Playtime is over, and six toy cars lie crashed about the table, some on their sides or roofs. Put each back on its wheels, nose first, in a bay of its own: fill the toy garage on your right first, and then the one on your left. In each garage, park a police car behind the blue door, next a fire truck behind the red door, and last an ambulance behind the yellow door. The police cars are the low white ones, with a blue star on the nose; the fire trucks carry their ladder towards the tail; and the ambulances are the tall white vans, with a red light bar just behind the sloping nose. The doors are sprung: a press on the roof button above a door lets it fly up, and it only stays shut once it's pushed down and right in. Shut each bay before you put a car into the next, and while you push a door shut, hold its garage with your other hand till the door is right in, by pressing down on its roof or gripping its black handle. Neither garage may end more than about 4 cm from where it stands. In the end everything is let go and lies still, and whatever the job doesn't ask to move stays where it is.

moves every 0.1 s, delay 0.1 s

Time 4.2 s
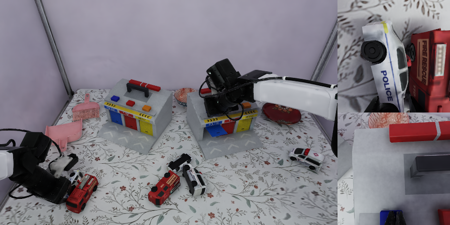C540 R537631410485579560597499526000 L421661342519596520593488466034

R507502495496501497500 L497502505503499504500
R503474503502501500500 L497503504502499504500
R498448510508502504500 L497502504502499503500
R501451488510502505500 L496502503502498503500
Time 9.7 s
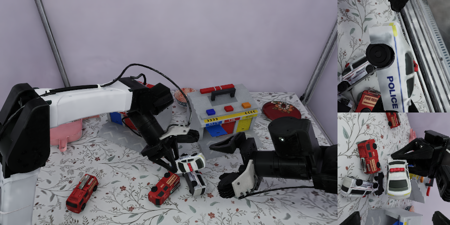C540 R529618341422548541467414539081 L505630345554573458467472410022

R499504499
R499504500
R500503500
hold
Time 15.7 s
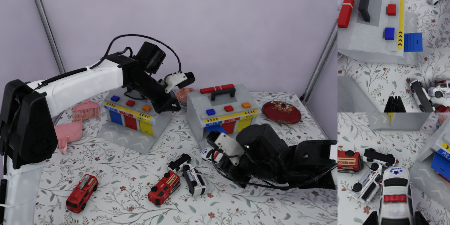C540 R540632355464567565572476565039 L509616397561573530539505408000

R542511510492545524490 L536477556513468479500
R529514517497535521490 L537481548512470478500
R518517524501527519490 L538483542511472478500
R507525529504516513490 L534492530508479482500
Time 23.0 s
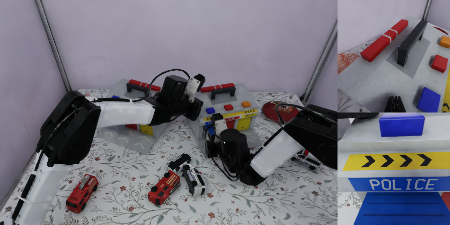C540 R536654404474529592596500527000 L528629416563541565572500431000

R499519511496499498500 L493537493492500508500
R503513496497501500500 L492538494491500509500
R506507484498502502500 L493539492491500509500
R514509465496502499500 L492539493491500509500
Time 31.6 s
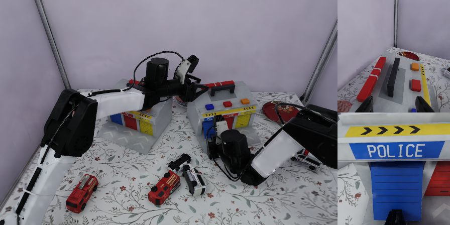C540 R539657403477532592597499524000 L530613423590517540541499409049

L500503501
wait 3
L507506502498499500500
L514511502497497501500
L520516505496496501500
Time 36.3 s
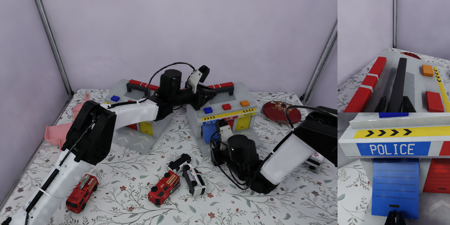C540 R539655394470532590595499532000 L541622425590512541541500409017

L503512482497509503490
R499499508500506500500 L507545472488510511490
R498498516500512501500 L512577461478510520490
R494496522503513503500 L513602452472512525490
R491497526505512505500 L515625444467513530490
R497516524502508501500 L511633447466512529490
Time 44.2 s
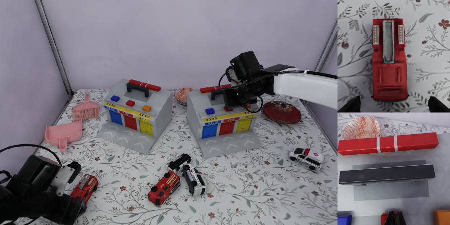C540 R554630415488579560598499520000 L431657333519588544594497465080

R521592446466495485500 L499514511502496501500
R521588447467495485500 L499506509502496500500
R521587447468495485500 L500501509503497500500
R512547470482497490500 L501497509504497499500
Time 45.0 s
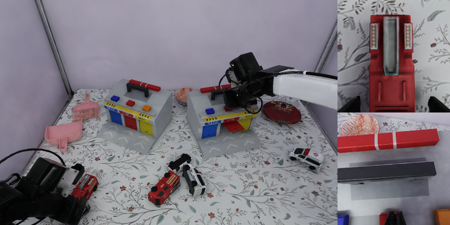C540 R554627417488577563598499519000 L431660335517588545594498467080

R499464464513498503500 L500498504
R507481441509496501500 L500498502
R510488433507495501500 L501498501
R506489458506496502500
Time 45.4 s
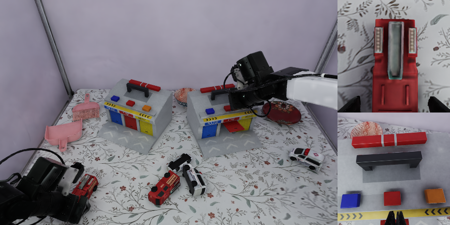C540 R556620404486572568598499522000 L431660336516587546595498469080

R504495479504498501500
R499500494
R499506496
R499507494
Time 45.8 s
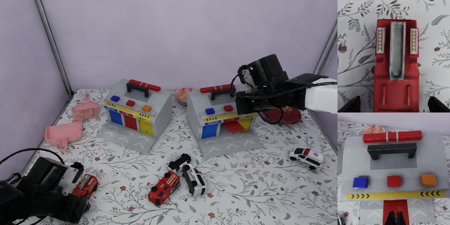C540 R557617400484568571598500522000 L431660336516587546595498469080

R499508494
R499507494
R499503495
R499499497
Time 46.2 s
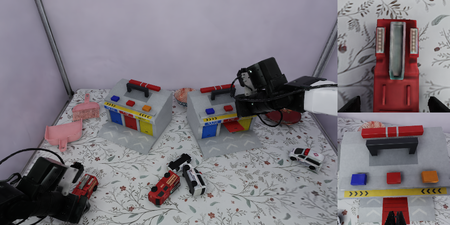C540 R557620399485570570597499523000 L431660336516587546595498469080

R500496499
R500496500
R500495500
R500496500
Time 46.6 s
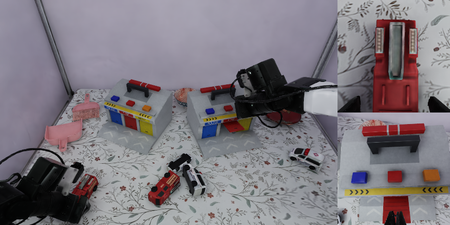C540 R557620399484570570597499523000 L431660336516587546595498469080

R500498500
hold
hold
hold
L500499501501501500460
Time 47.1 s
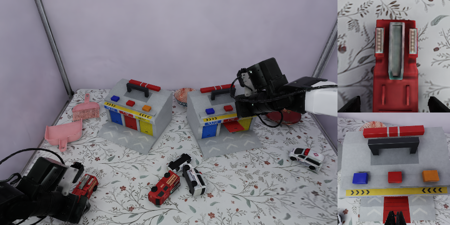C540 R557619398484569570597499523000 L431660336516587546595498469080

L500499500500500500460
L500499500500500500460
L500500500500500500460
L500500500500500500460
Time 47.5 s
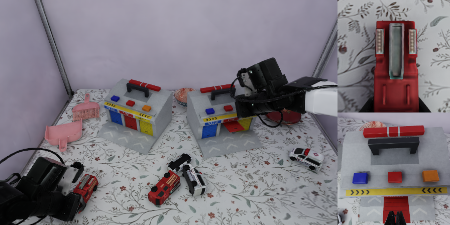C540 R557619398484569570597499523000 L431660336517587546595498469042

L500501500500501500460
hold
R484499491500486501540 L497485492498501502490
R468499482500473502540 L494470484495502503490
R459499471501464503540 L505450487498510501490
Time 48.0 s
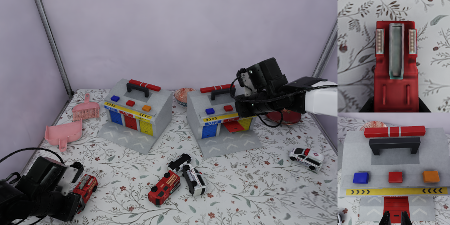C540 R556619398482569570596498527024 L431658335516588545595499469042

R455499464502460504540 L515441492500517499490
R457497460503459504540 L533444501502528499490
R459495459505459505530 L547448509502535500490
R461493457506459506511 L563455517504542500490
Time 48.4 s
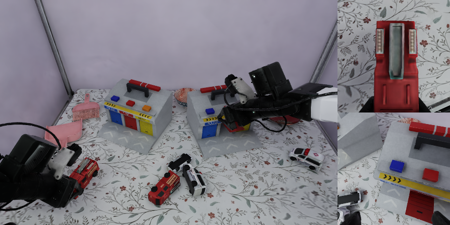C540 R544618388455567559580499561085 L438636337526585547587500451042

R463493454507459506505 L574457523506546499490
R465491452508459507500 L582462525509548497490
R467490450509459508500 L587462526511549494490
R471489448510459509500 L590467523513549492490
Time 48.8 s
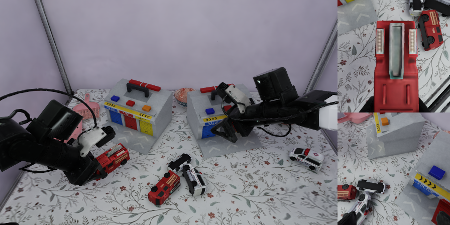C540 R536617376434561544554497584090 L459626345540586532559503419042

R474489447511460510500 L592469521514548490490
R478489446511462510500 L593477517514547490490
R481490446511464511500 L594483514513545490490
R486493455508471509500 L578496511510536492490
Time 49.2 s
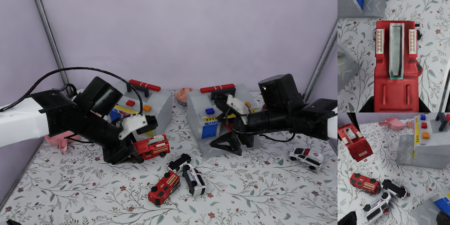C540 R530614362419552525524490597090 L485620352555581519519510402042

R491496465506478507500 L561505508506527494490
R495498477503485505500 L536504503504517495490
R497500485501490503500 L520499500502511495490
R497501489499493502500 L512492498502507494490
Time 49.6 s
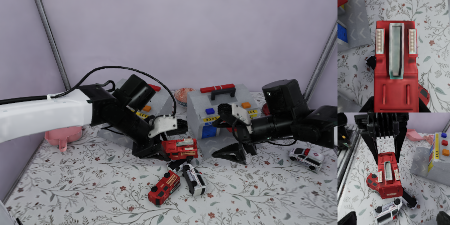C540 R529612356413547517510484598090 L498625355558581511500513401042

R497502491498494502500 L510489497502505494490
R498502492497495502500 L509490498501504494490
R498502492497495502500 L508491498501504494490
R498503493497496501500 L508491498500503495490
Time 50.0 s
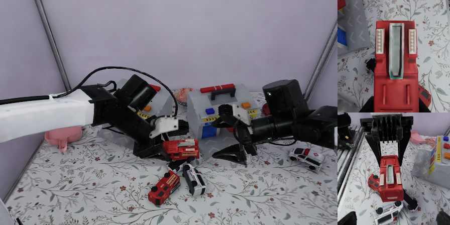C540 R528612355412546514508484598090 L499624355560580510498514401042

R499504495497498500500 L505493498500502496490
R500503498 L503495499
R500504499 L501498499
R500503500
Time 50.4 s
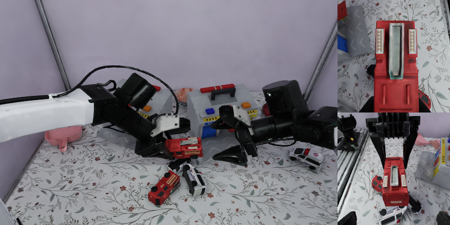C540 R528612353411545512505485599090 L501622355563577509496514401042

R501504500
R500503501
R500503501
R500503501
R500503501
R500503501
R500502501
R500502501
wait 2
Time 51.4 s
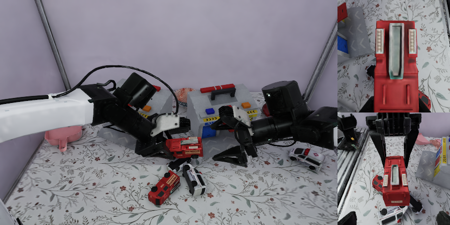C540 R528613353412546511505486599090 L501622355563577509496515401042

L498502500
L498502500
L499502500
L499502500
R489495507505502500500 L499502500
R478491512510503499500 L499502500
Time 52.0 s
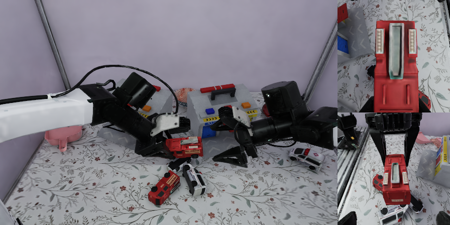C540 R528613353412547511506486599090 L501621355563577509496515401042

R471493511509503499500 L499502500
R469491512508503501500 L499502500
R475495510505502503500 L499502500
R478500509504501503500 L499502500
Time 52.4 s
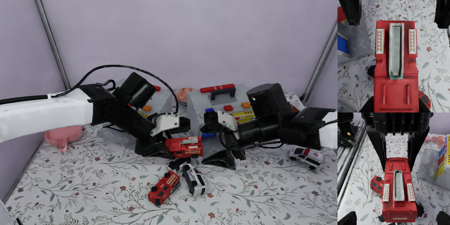C540 R520616353415550513505483598090 L501621355563577509496515401042

R482499506504500503500 L499502500
R484495503504499504500 L499502500
R488488504505499505500 L499502500
R492485505505499505500
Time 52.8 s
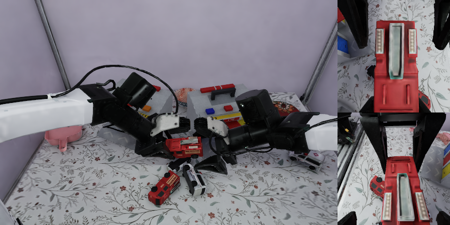C540 R516621352415552511503484599090 L501621355563577509496514401042

R494485507505500505500
R495485506504500505500
R495485506504500505500
R495486506504500504500
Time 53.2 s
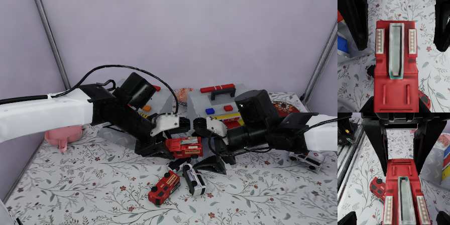C540 R516620353415551511503483599090 L501621355563577509496515401042

R495487505504500504500
R497490505503500503500
R498495503
hold
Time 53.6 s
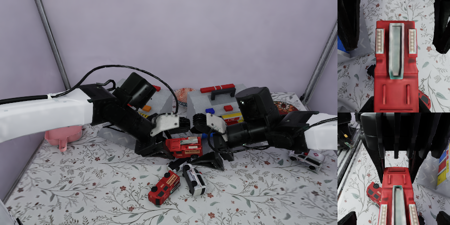C540 R514617354413548513504480598090 L501621355563577509496515401042

hold
hold
hold
R501501500499500500460
R501501500500500500460
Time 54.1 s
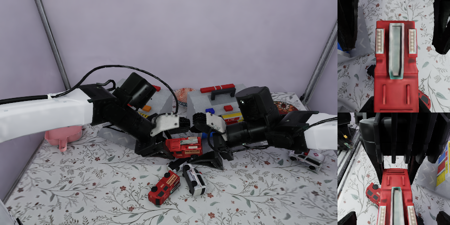C540 R514617354413547513504480598076 L501622355563577509496514401042

R501500500500500500460
R501501499500500500460
R501500499500500500460
R501501499500500500460
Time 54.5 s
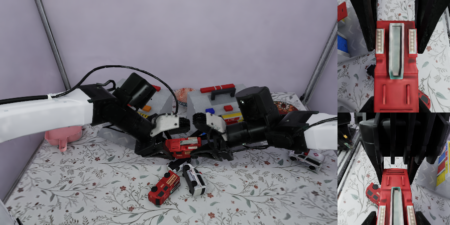C540 R514617354413547513504480598041 L501622355563577509496514401042

R501501499499500500460
R501501499499500500460
L500500500500500500532
L500500500500500500532
L500500500500500500531
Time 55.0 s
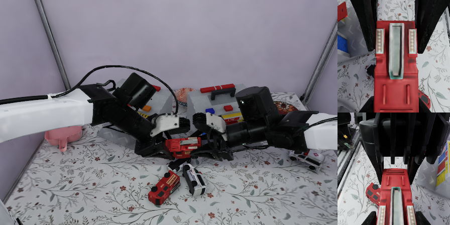C540 R514617354413547513504480598041 L501622355563577509496514401057

hold
hold
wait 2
L485491495498500502500
L470482491496500504500
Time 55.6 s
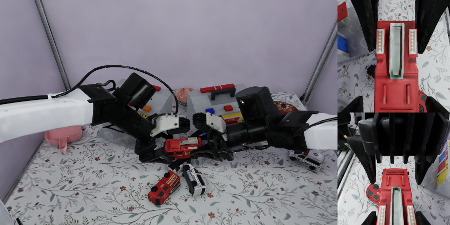C540 R514617354413547513504480598041 L500622355563577509496514401073

L467465495498499500500
L471449503501498495500
R519514507493518494490 L495449519503496489477
R538528515485535489490 L516457531503494485477
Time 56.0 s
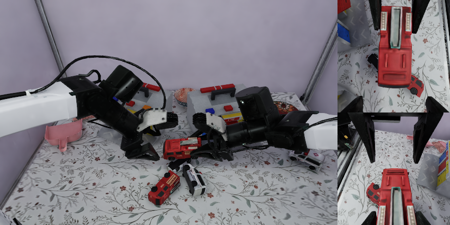C540 R515617354413548513505482598041 L491613355562578511500514401067

R555532520483549488490 L529472538501494485484
R564525522485555490490 L536483544499493484500
R571518522490558494490 L538486549499493483500
R575516520492559496490 L539482551500492482500
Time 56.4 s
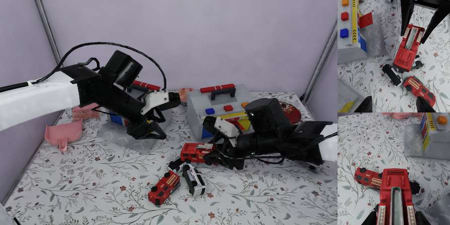C540 R531627358431560540546494589041 L498610365568571515508514401051

R578514516496559499490 L539477552501493480500
R579511514499558501490 L539475552502493479500
R572504513504552505490 L538477552502494479500
R565498513508547508490 L536478553502494479500
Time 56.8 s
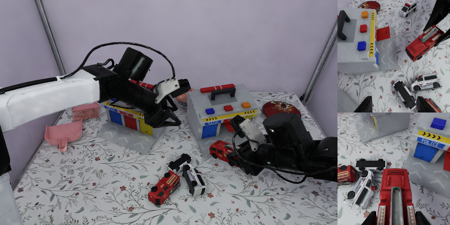C540 R551631360458562566583498555041 L508609379576562521517511402051

R549502520511537509490 L535478554502494478500
R536506527513529509490 L534478554502494477500
R519515533512518506490 L532478554502495476500
R508522537510510503490 L531478554503496476500
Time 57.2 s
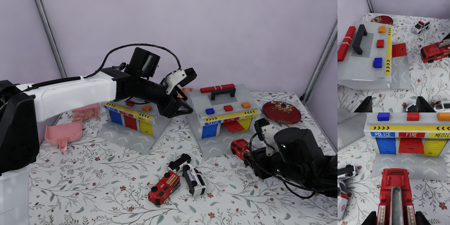C540 R562635363472557577594501533041 L516610391582552525525508403051

R501520538511506501490 L529479554503496475500
R497513538512503501490 L527480554503497475500
R492499541516502503490 L525485552503498475500
R489488544518502504490 L523490551503499475500
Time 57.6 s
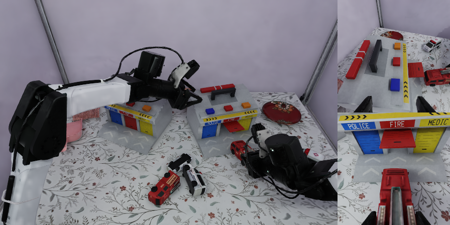C540 R563647373477554581597501526041 L525611408589535530531501405051

R490489542518502503490 L520498541503500480500
R491491540517502502490 L517503533504501484500
R491493534514502501490 L511495520504501488500
R492495528511502501490 L507485512505502491500
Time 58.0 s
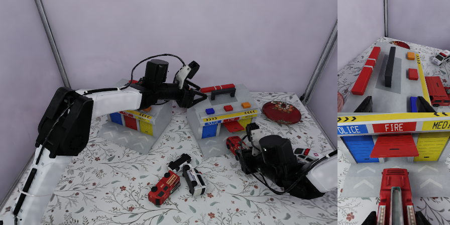C540 R562652382478547585597500525041 L530619418592525531533496406051

R493490520509502500490 L503477507506501492500
R496490515507502500490 L502475506506501493500
R498489511506502499490 L501479506505501494500
R499489511506502499490 L501482506504501495500
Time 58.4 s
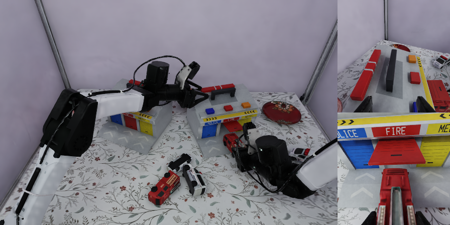C540 R560652384477544587597502525041 L530617418593521531532496405051

R499490510505502498490 L500485505504501496500
R500491510505502498490 L499492505503500497500
R500491509504502498490 L499502503
R502494506503502498490 L500507502
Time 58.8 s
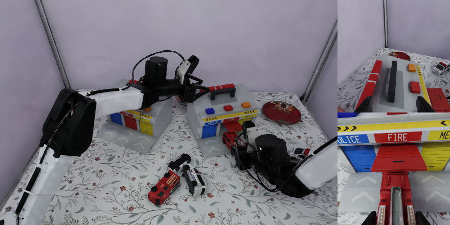C540 R559650386477541588597501525041 L530611420594515531531500405051

R503497503 L500508500
R503500501 L500506500
R502501500 L500502499
hold
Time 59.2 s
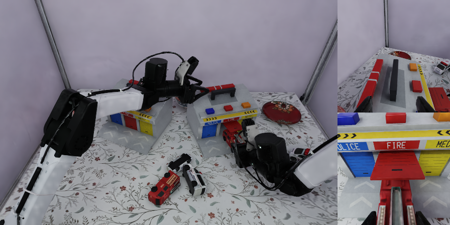C540 R559650387479540589597498524041 L531613420594516531531499405051

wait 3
R497499507501499501490 L508508496498501502500
R494497514503499501490 L515515493496503504500
R492498521503499500490 L521518496496503504500
R491498523504498500490 L523520500497503504500
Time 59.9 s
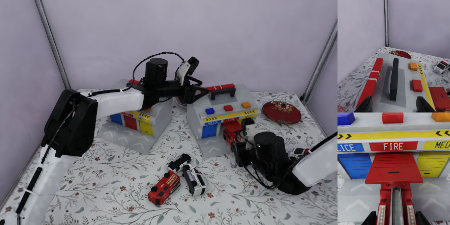C540 R559650390480539590597498522041 L532615421594517530531498405051

R490499523504498500490 L525519499498503503500
R490501522504497500490 L524517500499502502500
R490503522504497500490 L520514502
R490503523504497501490 L517511505
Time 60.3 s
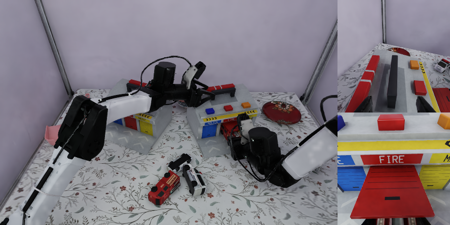C540 R558652398481537591598496522041 L538620422594519528529497404051

R491502520503498501490 L513508506501500501500
R491502518503498502490 L511506506502500500500
R493499510502497501490 L509505504
R494498505502497501490 L508504502502500500500
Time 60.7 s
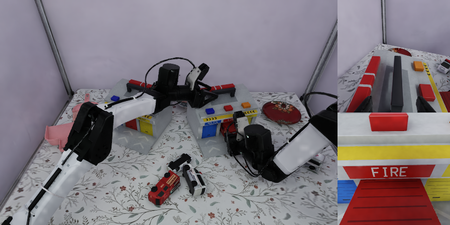C540 R557654404482535592598496521041 L540622425595517528529498404051

R495497500501497501515 L507503500
R494497500501497501515 L505503498
R495498499500497501514 L505503498
R495499499 L505503498
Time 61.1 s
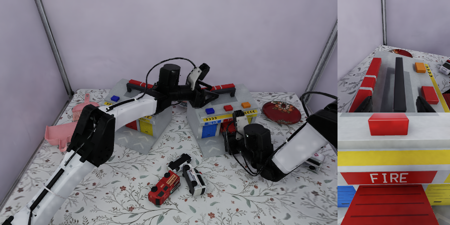C540 R557653404482533592598496521054 L541622425595516528528499404051

R496501499 L504503498
R497500499 L504503498
R500503486500500503500 L503503498
R504506473500502505500 L503503498
